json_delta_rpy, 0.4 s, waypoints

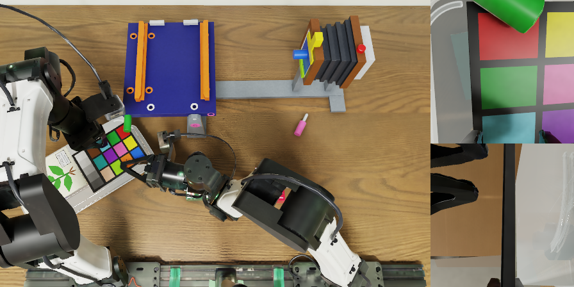R 237 222 115, 20 98 -3, 0 -4 -100, 3. L 292 283 140, -3 -27 -96, -82 -55 18, 24. Camera 22 31 890, 33 -1 -94, 0 -100 1

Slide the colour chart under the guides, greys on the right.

{"right": {"position": {"x": -2.6, "y": -3.1, "z": -4.8}, "rotation": {"roll": -0.1, "pitch": 0.6, "yaw": 0.5}, "grip": 0.00}, "left": {"position": {"x": 7.2, "y": 3.6, "z": 7.6}, "rotation": {"roll": 0.4, "pitch": -1.3, "yaw": 0.0}}}
